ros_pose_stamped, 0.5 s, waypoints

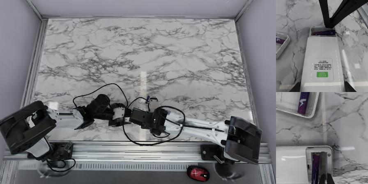R 141 -68 33, 20 2 -98, -5 -100 -3, 4. L 160 41 13, -3 -85 -53, -100 3 0, 55. Camera 20 -7 863, 30 0 -95, 1 -100 0
right_pose: {position: {x: 0.1406, y: -0.0684, z: 0.0332}, orientation: {x: -0.995, y: 0.029, z: -0.098, w: 0.013}}
right_gripper: {position: 0.0039}
left_pose: {position: {x: 0.1605, y: 0.0409, z: 0.0134}, orientation: {x: 0.609, y: -0.629, z: 0.336, w: 0.349}}
left_gripper: {position: 0.0549}

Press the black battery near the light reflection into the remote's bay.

right_pose: {position: {x: 0.1393, y: -0.0602, z: 0.0449}, orientation: {x: -0.994, y: 0.030, z: -0.098, w: 0.028}}
left_pose: {position: {x: 0.1605, y: 0.0410, z: 0.0134}, orientation: {x: 0.609, y: -0.629, z: 0.336, w: 0.349}}
left_gripper: {position: 0.0492}
